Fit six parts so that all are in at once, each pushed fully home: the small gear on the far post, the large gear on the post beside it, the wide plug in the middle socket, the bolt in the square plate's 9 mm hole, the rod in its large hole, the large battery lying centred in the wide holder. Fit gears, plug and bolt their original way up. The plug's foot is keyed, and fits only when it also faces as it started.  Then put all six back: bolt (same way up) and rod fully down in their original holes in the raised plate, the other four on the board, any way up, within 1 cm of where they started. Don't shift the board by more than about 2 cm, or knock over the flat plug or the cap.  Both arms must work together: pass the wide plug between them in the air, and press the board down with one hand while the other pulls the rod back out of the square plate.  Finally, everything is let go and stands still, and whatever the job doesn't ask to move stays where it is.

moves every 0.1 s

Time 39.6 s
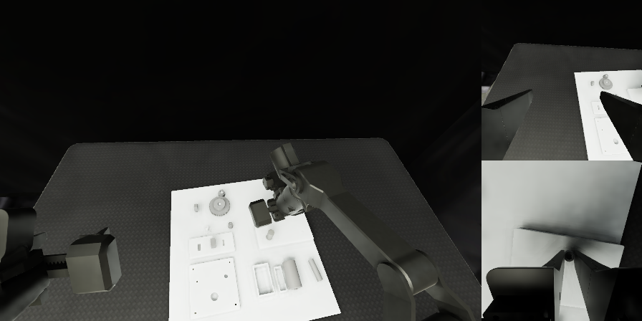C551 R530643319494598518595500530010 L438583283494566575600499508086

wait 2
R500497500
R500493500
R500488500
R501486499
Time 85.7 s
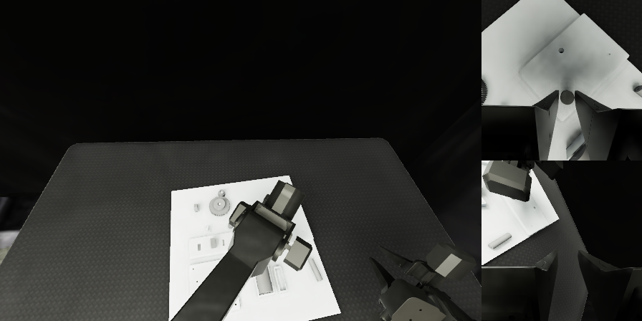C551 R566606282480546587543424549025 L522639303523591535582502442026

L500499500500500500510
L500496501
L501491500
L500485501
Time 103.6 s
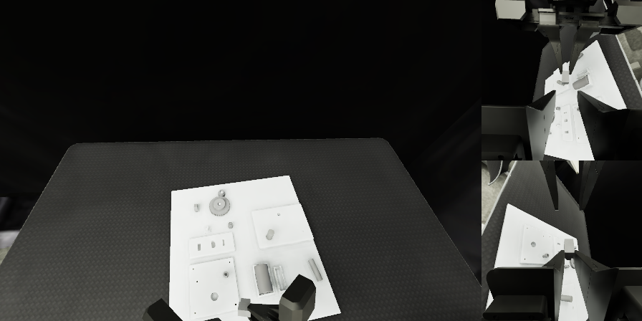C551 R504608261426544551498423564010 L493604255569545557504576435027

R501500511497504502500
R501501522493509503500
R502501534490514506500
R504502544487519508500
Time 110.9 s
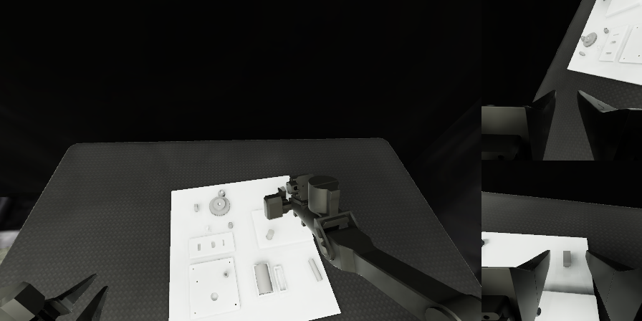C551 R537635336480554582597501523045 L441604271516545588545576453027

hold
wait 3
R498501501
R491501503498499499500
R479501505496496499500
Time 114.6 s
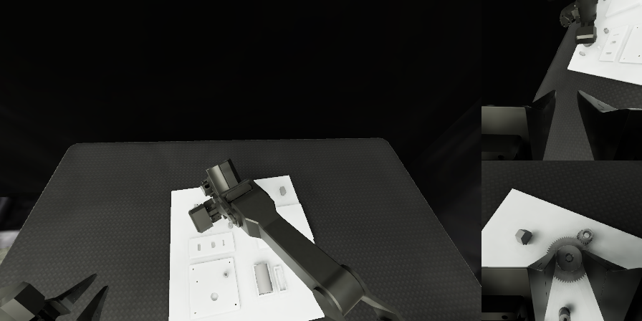C551 R487643328470583547584500553031 L441604271516545588545576453027

R500497500500500500505
R500493499
R500487500
R500485500
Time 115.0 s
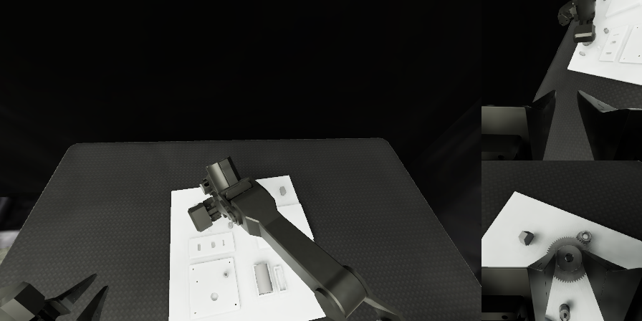C551 R487640328470583547584500554031 L441604271516545588545576453027

R500484500
R500484500
R500484499
R501485499
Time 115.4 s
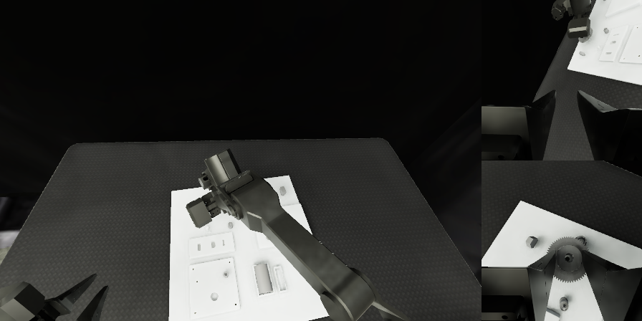C551 R487634328470583547584500554031 L441604271516545588545576453027

R500491500
R501497501
hold
hold
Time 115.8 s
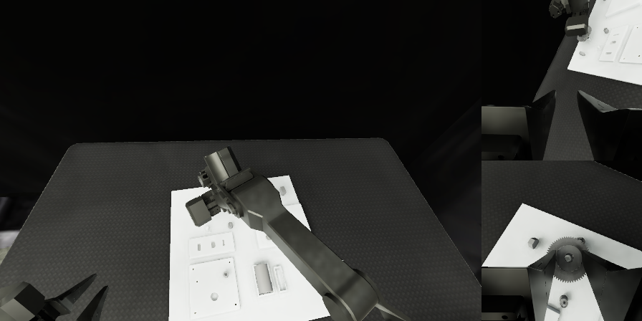C551 R487633328470583547584500554031 L441604271516545588545576453027

hold
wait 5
R518504512500504500500
R559514537500513500500
R594522553500521499500
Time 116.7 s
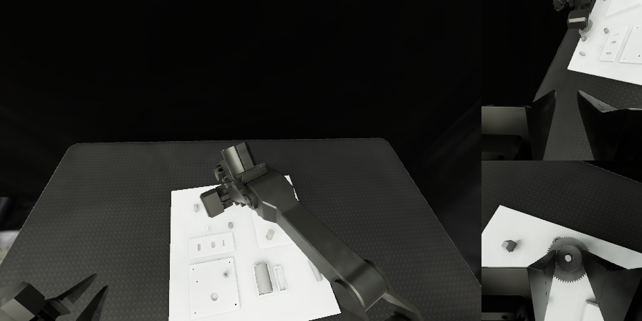C551 R495634333472582549588501548031 L441604271516545588545576453027

R587521543499518499500
R542510518499508499500
R505502502
R496499499
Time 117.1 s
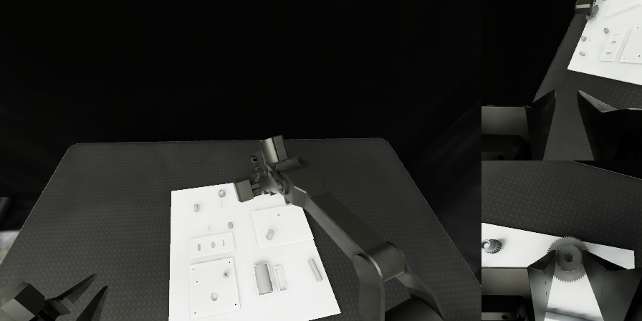C551 R518640344482583552594500533031 L441604271516545588545576453027

hold
hold
hold
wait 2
R499504500
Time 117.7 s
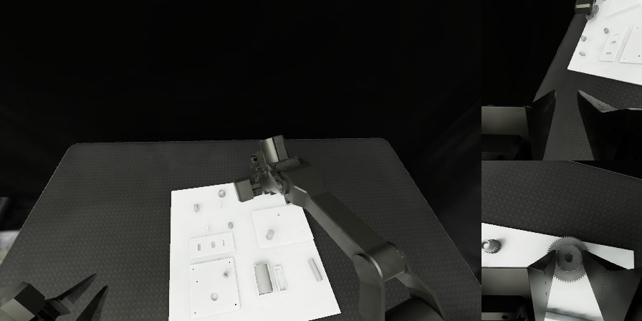C551 R518640344482583552594500533031 L441604271516545588545576453027

R499508500
R500509500
R500507500
R500505500
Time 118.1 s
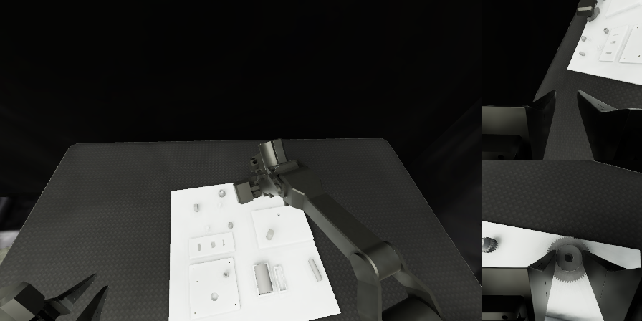C551 R518643344482583552594500533031 L441604271516545588545576453027

R500503500
hold
R500500500501500500514
R500500500501500500514
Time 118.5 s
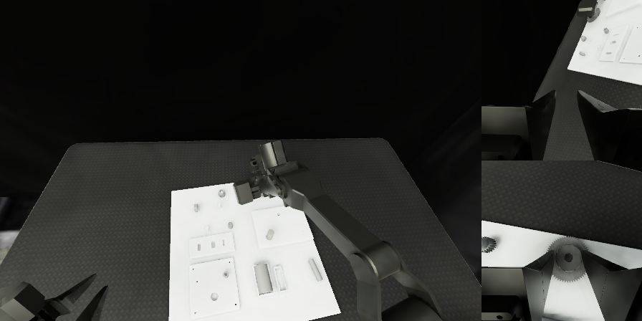C551 R518643344482583552594500533041 L441604271516545588545576453027

R500501500500500500509
hold
R500493500
R500488499
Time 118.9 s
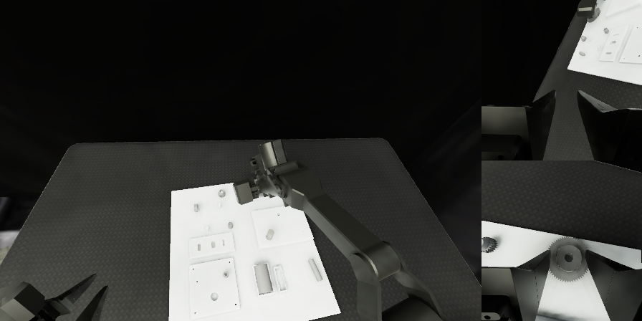C551 R518642343482583552594500533045 L441604271516545588545576453027

R500484499
R501488500
R501489500500500500483
R501488500500500500483
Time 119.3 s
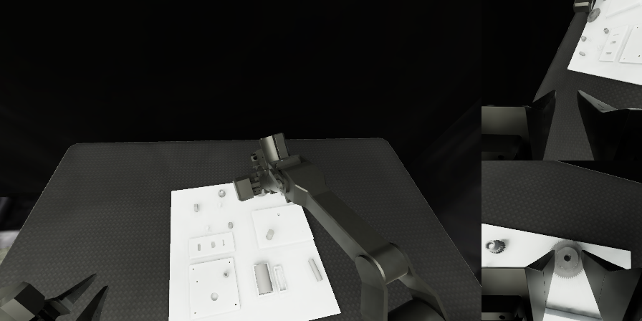C551 R518637343482583552594500533027 L441604271516545588545576453027

R500492500500500500495
R500496500500500500506
hold
hold
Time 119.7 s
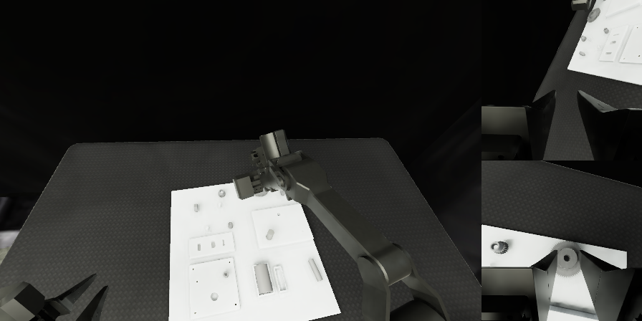C551 R518636343482583552594500533027 L441604271516545588545576453027

hold
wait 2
R469500497503495502500
R412500485508484504500
R395500477509481505500
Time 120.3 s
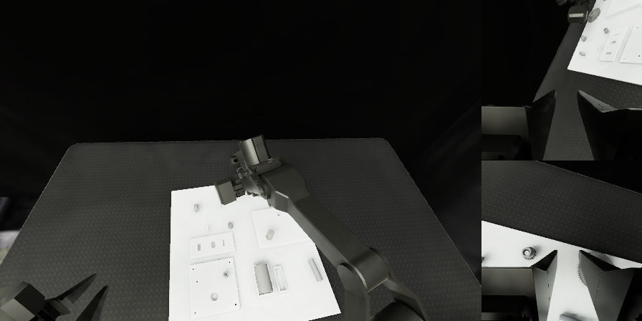C551 R504636342476580554591500541027 L441604271516545588545576453027

R438500484505489503500
R489501497
R507500504
hold
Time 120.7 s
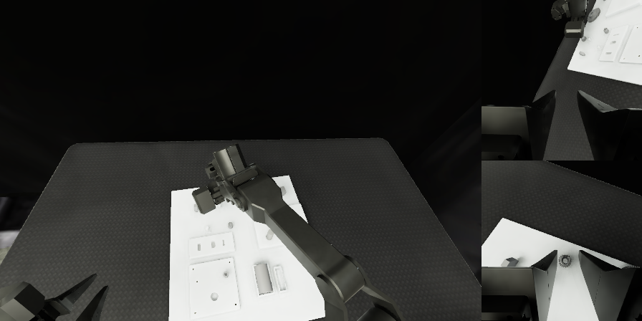C551 R489636338469577555587500550027 L441604271516545588545576453027

hold
hold
hold
hold
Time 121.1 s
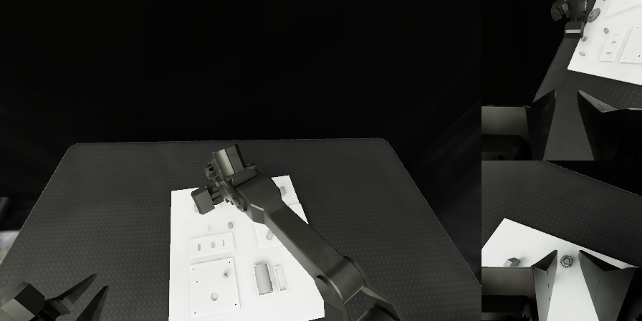C551 R488636338468577555587500550027 L441604271516545588545576453027

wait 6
R500506500
R500511500
R498514500
R499513501
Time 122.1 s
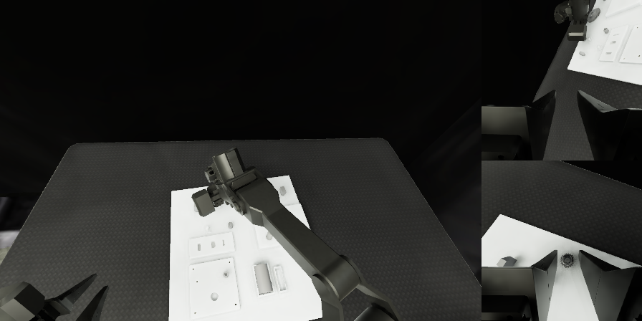C551 R488640338468577555587500550027 L441604271516545588545576453027

R499511500
R500508500
R500504500
hold
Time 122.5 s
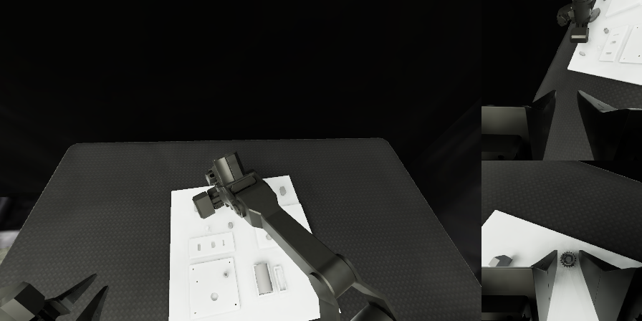C551 R488643338468577555587500550027 L441604271516545588545576453027

R499500500499500500482
R500499500499500500482
R501500500500500500494
hold
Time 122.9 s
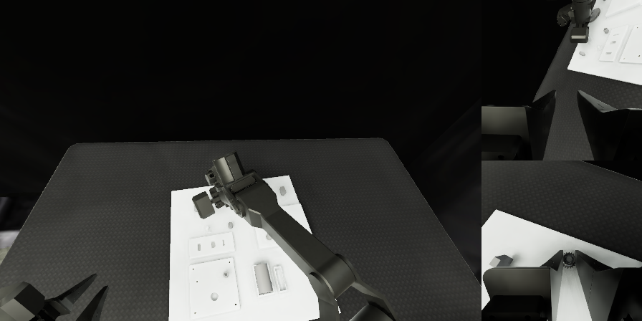C551 R488643338468577555587501550013 L441604271516545588545576453027

hold
hold
R500496500
R500493500
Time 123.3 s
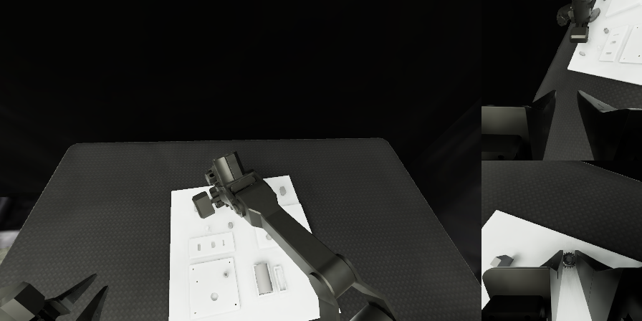C551 R488642338468578554587501550013 L441604271516545588545576453027

R500489500500500500507
R500485500
R500483500
R499483499
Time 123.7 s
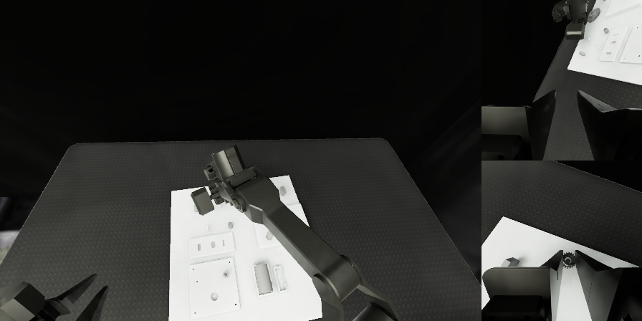C551 R488638338468578554587500550013 L441604271516545588545576453027

R500487499
R500493500
hold
hold
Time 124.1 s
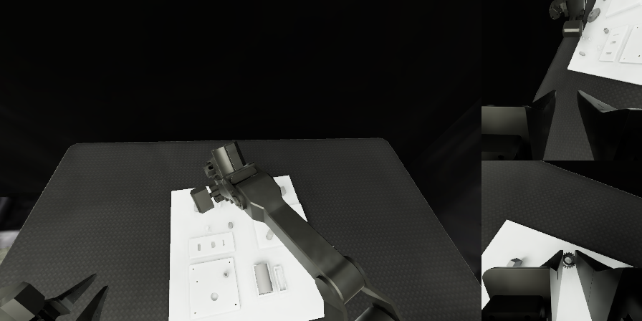C551 R488635338468578554587501550013 L441604271516545588545576453027

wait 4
R504500501
R515504501500502500500
R529509500499505500500
R538512498499506500500
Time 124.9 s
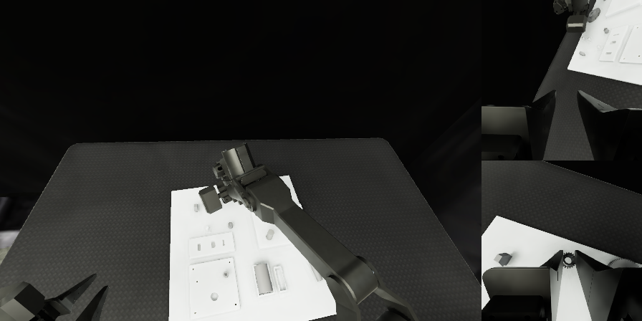C551 R496636338470578555588501547013 L441604271516545588545576453027

R540513495499506500500
R535511493500506500500
R524508494500504500500
R510503498
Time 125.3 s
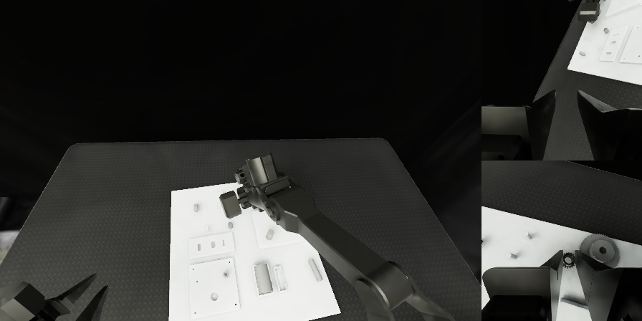C551 R508640336474578557591501541013 L441604271516545588545576453027

hold
hold
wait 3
R500504500
R500508500
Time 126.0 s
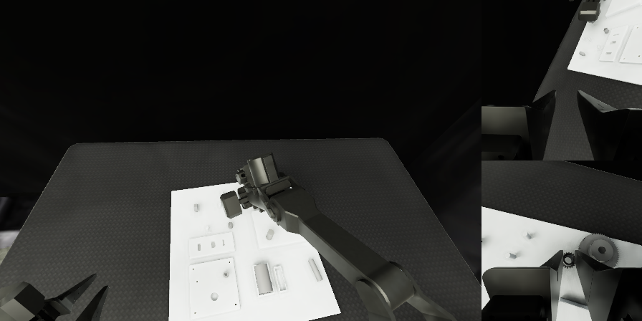C551 R508640336474577557591501540013 L441604271516545588545576453027

R500508500499500500500
R500507500
R500505500
R500503499
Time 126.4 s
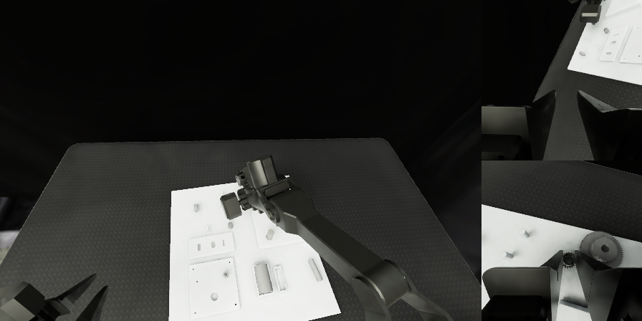C551 R508642336474578557591501540013 L441604271516545588545576453027

R499502499
R500502500500500500515
R500500500500500500515
R500501499499500500508
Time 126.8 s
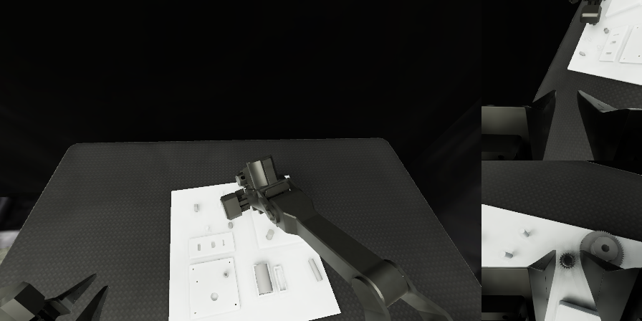C551 R508642336474578557591501540029 L441604271516545588545576453027

R499502499
R500494500
R500488500
R500485499
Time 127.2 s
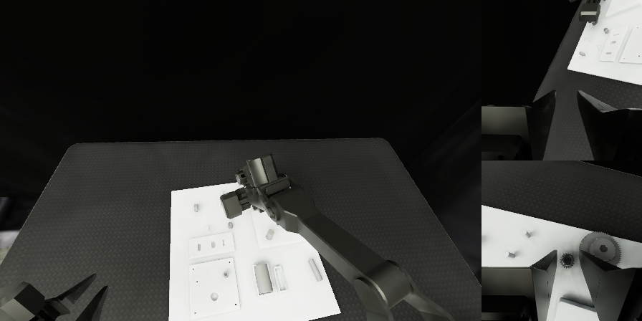C551 R508640335474578557592502540028 L441604271516545588545576453027

R500489500
R500490499
R500488499
R500491499
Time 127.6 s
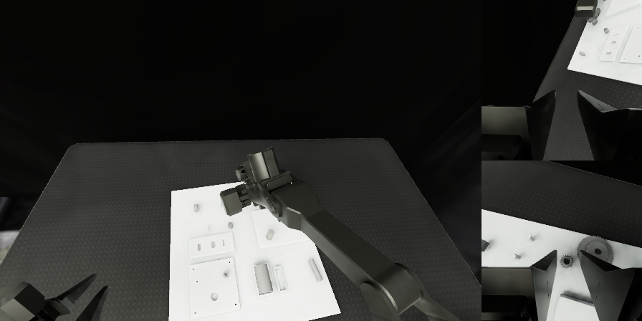C551 R508636335474578557592502540028 L441604271516545588545576453027

R500497500
hold
hold
R496501493498499499500
R486504473494495497500
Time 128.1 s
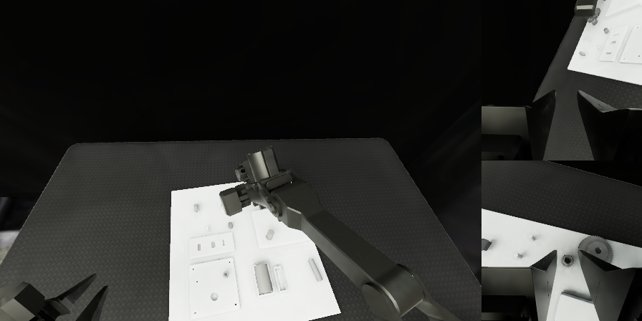C551 R507635333474579555591502541028 L441604271516545588545576453027

R474507447488490493500
R470507426484487490500
R473506413482485488500
R481504409483485487500
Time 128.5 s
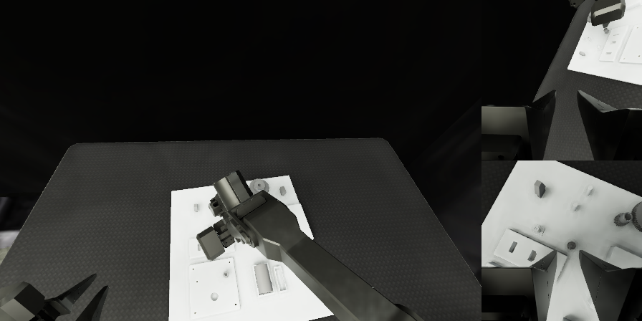C551 R495637303477592531582501557028 L441604271516545588545576453027

R489502415484486487500
R497499432488488489500
R501499458492493493500
R502499483497497497500
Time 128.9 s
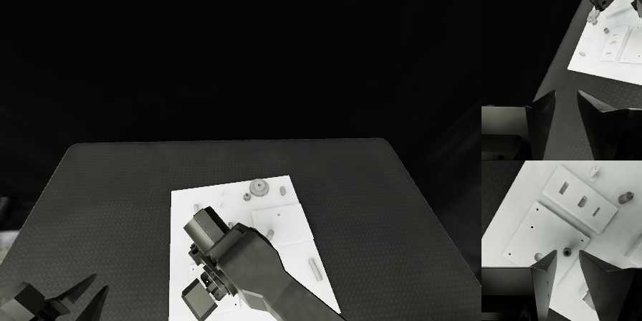C551 R493637280486598515573500568028 L441604271516545588545576453027

R501500497
hold
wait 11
R500505500
R500510500
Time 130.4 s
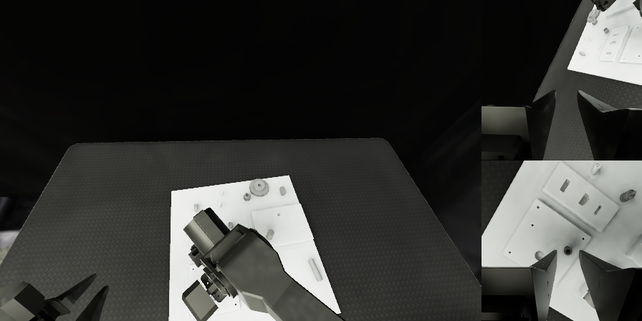C551 R493637280486598515573500568028 L441604271516545588545576453027

R500512500
R500510500
R500510500
R500509501
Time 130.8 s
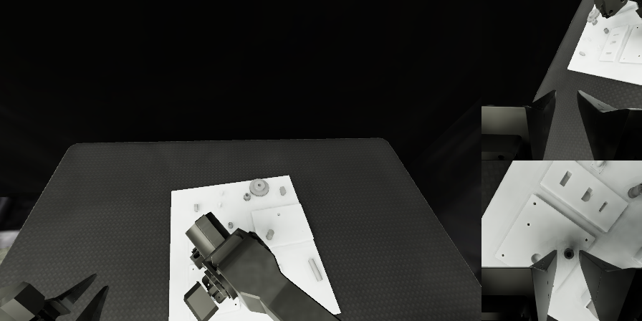C551 R493642280486598514573500568028 L441604271516545588545576453027

R500508500
R500504500
hold
R500499501500500499480
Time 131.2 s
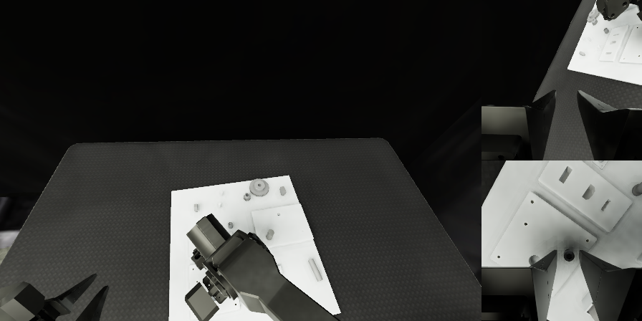C551 R494643280486598514573500568028 L441604271516545588545576453027

R500499501500500499480
R500500500500500500493
hold
hold
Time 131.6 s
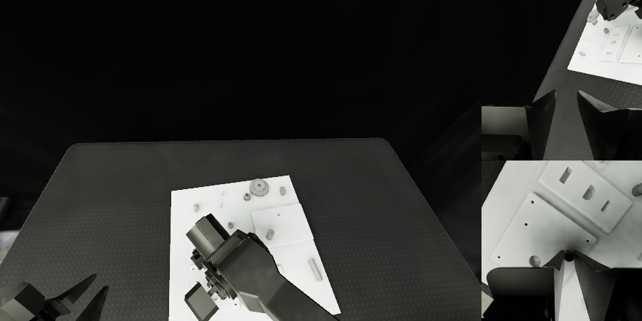C551 R493643280486598514573500568010 L441604271516545588545576453027

hold
R500496500
R500493500
R500489500
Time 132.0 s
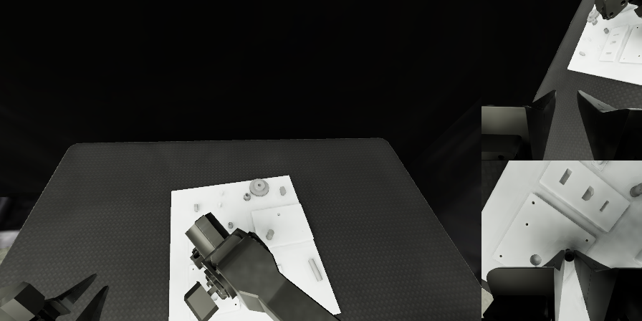C551 R493642280487598514573500568010 L441604271516545588545576453027

R500486499
R500484500
R501490500
R500496501
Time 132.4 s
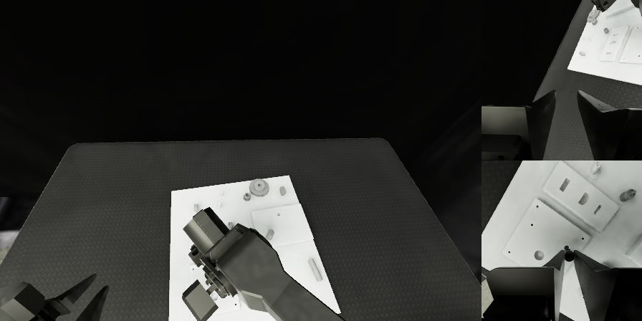C551 R493637280487598514573500568010 L441604271516545588545576453027

hold
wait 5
R505499510500503500500
R521498536500510500500
R543497565500519500500
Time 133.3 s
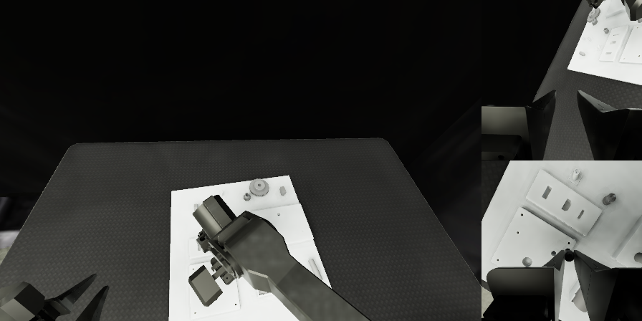C551 R499636289488598516579500561010 L441604271516545588545576453027

R565497581500525500500
R577498579500526500500
R574499563500522500500
R552500538500514500500
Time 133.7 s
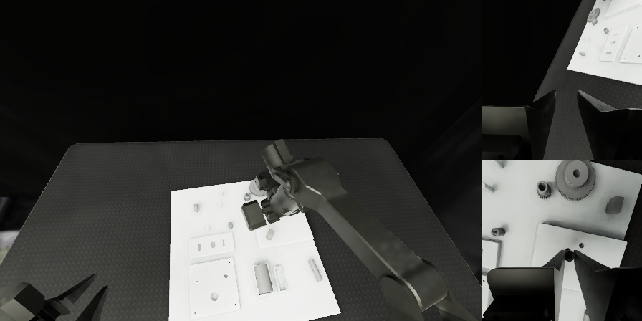C551 R525636316493598518594500535010 L441604271516545588545576453027

R522500514500506500500
R503500502
hold
hold
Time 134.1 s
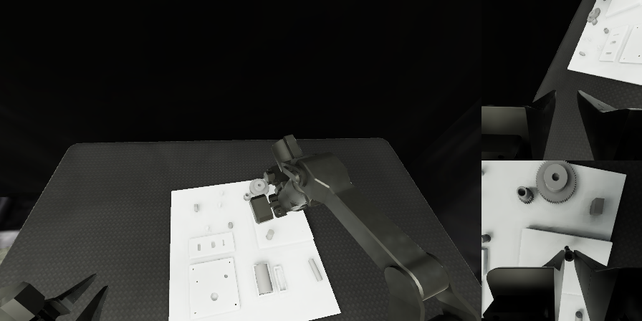C551 R531636319495598519595500530010 L441604271516545588545576453027

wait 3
R499502500
R500505500
R500506500
R500506499
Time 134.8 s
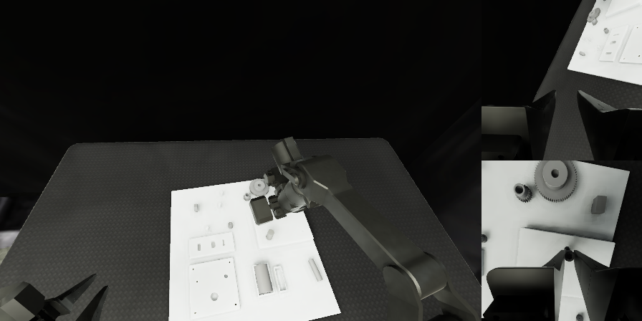C551 R531638319495598519595500530010 L441604271516545588545576453027

R500504500
R500503500
R501504500
R500504500
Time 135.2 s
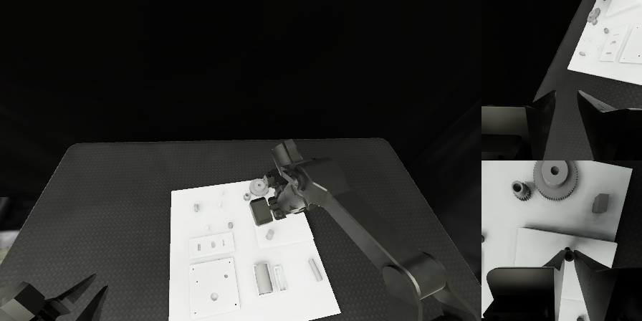C551 R531639319494598519595500530010 L441604271516545588545576453027

R500505500
R500506500
R500507500
R500507500
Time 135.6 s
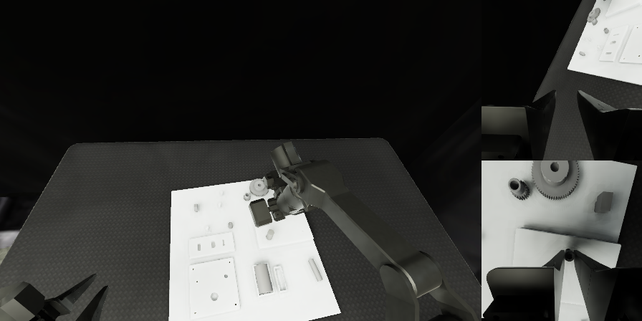C551 R531642319494598519595500530010 L441604271516545588545576453027

R500505501
R500505501
R500503500
hold
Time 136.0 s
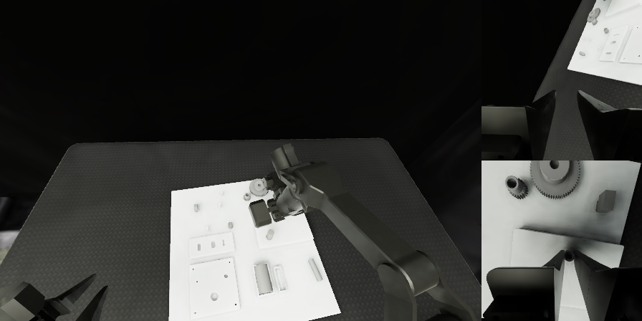C551 R530643319494598519595500530010 L441604271516545588545576453027

hold
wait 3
R500499500500500500516
R500498500500500500516
R500499500500500500509
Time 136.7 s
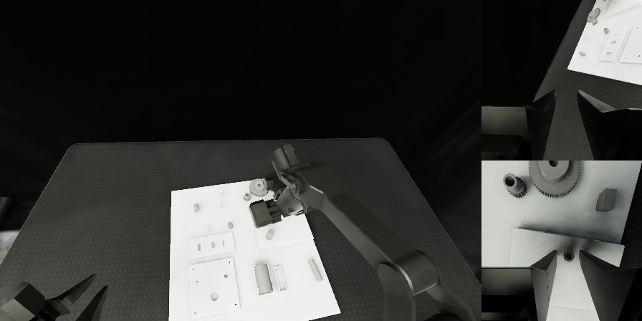C551 R531643319495598519595500530028 L441604271516545588545576453027

R499498500
R500492501
R500486500
R500483500
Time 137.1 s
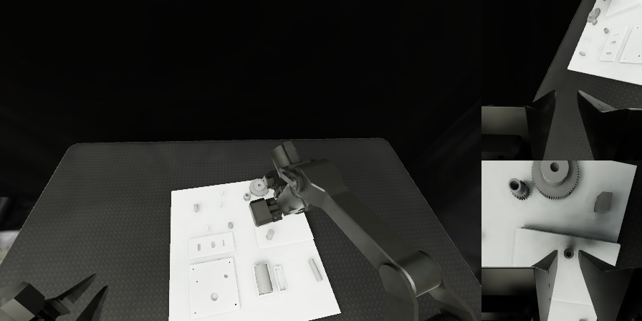C551 R531640319495598518595500530026 L441604271516545588545576453027

R500486500
R500486501501500500540
R500485500500500500540
R500483500500500500534
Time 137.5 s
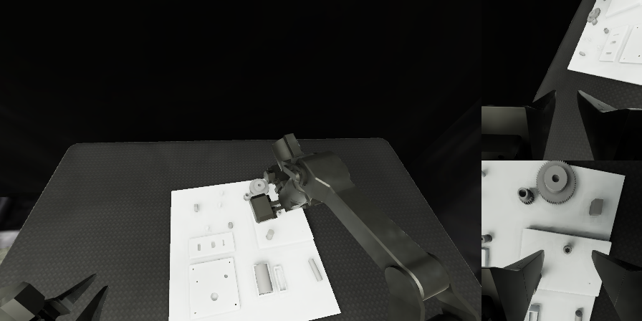C551 R531635319495598519595500530066 L441604271516545588545576453027

R500484499500500500512
R500489500
R499494500
R499498501
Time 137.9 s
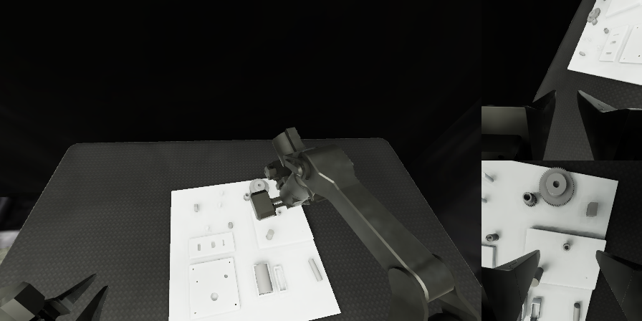C551 R531631319495598518595500530072 L441604271516545588545576453027

R500498501
R500498500
R500498500
hold
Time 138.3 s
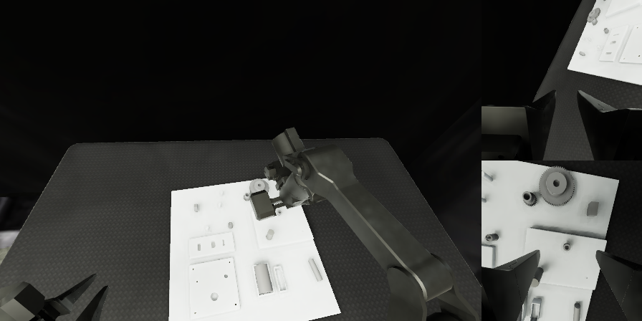C551 R530632319495598518595500530072 L441604271516545588545576453027

hold
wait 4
R500500499500499500500
R497500495500495499500
R493500489499488498500
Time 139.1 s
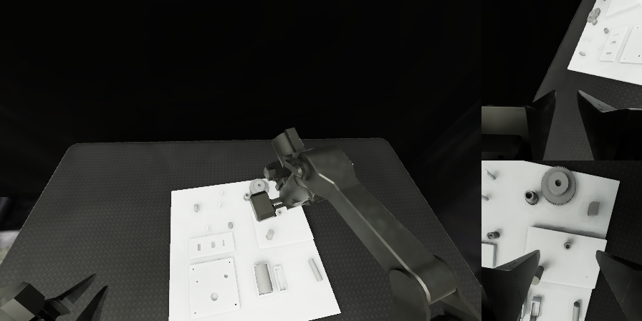C551 R530631318495598518594499534072 L441604271516545588545576453027

R489500483499482498500
R488501479499478497500
R487501475498474496500
R487502472498471496500
